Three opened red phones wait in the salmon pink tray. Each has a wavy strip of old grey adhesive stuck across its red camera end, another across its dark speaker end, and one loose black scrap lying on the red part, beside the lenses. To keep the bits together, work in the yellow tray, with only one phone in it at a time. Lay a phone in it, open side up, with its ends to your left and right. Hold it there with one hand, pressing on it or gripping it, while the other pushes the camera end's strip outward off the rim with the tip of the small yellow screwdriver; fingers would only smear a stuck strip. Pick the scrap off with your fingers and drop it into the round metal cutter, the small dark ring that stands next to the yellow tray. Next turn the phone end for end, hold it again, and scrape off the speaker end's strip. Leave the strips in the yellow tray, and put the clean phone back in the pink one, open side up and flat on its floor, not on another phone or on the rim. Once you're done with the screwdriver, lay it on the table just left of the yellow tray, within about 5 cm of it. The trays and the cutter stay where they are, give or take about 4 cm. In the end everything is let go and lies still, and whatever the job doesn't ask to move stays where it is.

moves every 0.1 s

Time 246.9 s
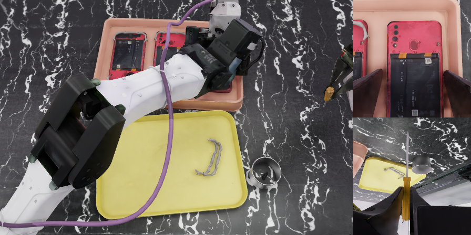C564 R578642334482598491557503418010 L522669369503559581600499497089

L498483496497501501500
L496467496496501501500
L494451497496500501500
L481455499492500500500
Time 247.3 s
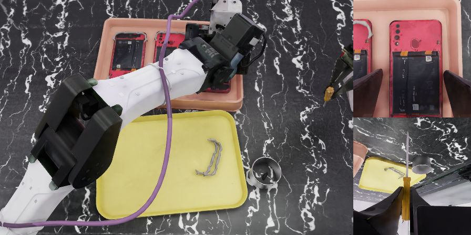C564 R578642334482598491557503418010 L522665369502562578600502496089

L467464501489499499500
L458479499486499499500
L455480499485499499500
L463476497487500497500
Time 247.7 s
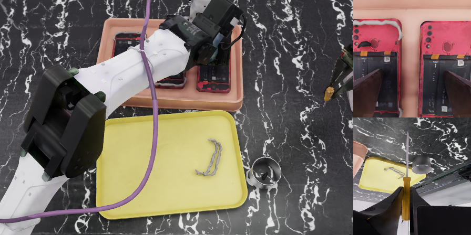C564 R578642334482598491557503418010 L511667370497571570600505499089

L473473494490502495500
L480474492491502496500
L484475492493503496500
L489474494495503497500
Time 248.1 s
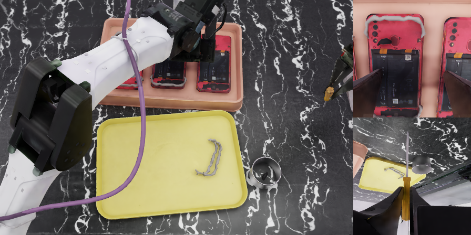C564 R578642334482598491557503418010 L503667370497578562600504500089

L490474495496502497500
L491473495497502497500
L492472497498502497500
L491473498498502497500
